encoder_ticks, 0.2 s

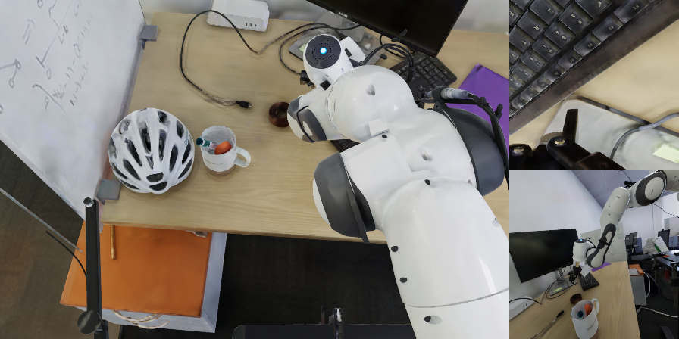R joints 17 73 -19 -71 -11 166 37, 815 32 72, 44 -23 -87, 26 96 -12, 87. Camera 101 256 965, 46 -1 -89, -2 -100 1
2246,2882,1834,1238,1927,3940,2473,87

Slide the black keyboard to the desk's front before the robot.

2247,2930,1784,1312,1934,3906,2516,88
